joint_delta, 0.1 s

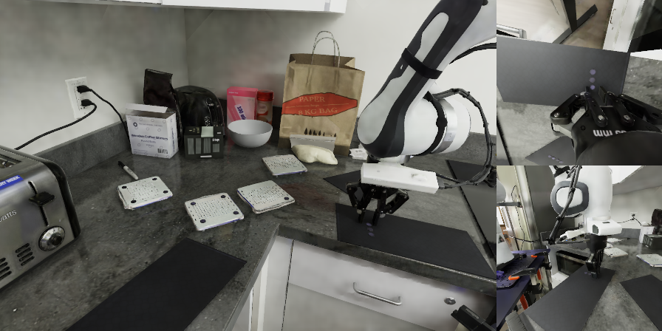R joints -21 26 6 -136 -7 163 22, 486 -116 16, 1 1 -100, 54 84 1, 29. Camera 42 357 447, 84 -30 -46, -33 -95 3

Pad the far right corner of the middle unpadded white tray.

R503493494497496500499499
